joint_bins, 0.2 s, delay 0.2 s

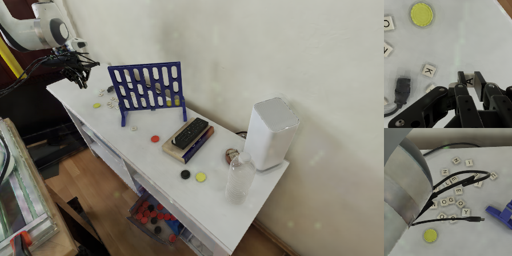R joints 33 39 8 -123 -19 162 12, 392 382 68, 1 1 -100, -73 68 0, 18. Camera 182 -579 569, 50 51 -70, 70 -71 -3

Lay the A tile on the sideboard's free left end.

131 146 135 160 123 110 96 1
